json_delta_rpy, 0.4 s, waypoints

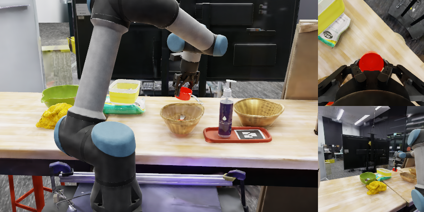R 561 -321 72, 13 15 -98, 56 -83 -5, 69. Camera -909 17 563, 93 -14 -35, -15 -99 0

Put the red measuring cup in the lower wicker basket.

{"arm": {"position": {"x": -90.5, "y": -130.3, "z": 38.4}, "rotation": {"roll": -1.0, "pitch": 8.1, "yaw": -39.5}, "grip": 0.35}}
